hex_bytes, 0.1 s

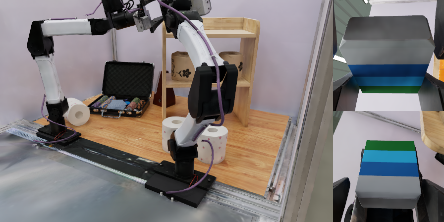R 2 17 1006, 4 -17 98, 26 95 16, 90. L -3 17 1053, 96 -25 -9, 26 95 15, 64. Camera 553, 0 38 92, 100 0 0

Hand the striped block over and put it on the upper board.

7E68438137D18017E701880080F800800800800BFC
